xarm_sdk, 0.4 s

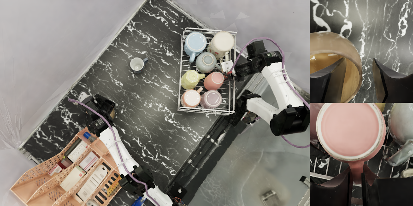R 172 -336 103, 47 52 -72, 73 -68 -1, 12. L 540 118 68, 49 -24 -84, 6 -95 31, 39. Camera 278 68 1057, 9 -10 -99, -78 -62 0
right.set_servo_cartesian([171.6, -335.8, 103.4, -178.8, -44.3, 46.0])
right.set_gripper_position(114)
left.set_servo_cartesian([540.4, 117.8, 67.9, 159.7, -27.0, 13.0])
left.set_gripper_position(361)

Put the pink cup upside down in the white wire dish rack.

right.set_servo_cartesian([170.2, -337.7, 101.7, -179.1, -43.4, 46.4])
right.set_gripper_position(4)
left.set_servo_cartesian([540.5, 117.7, 68.4, 159.7, -27.0, 13.0])
left.set_gripper_position(369)
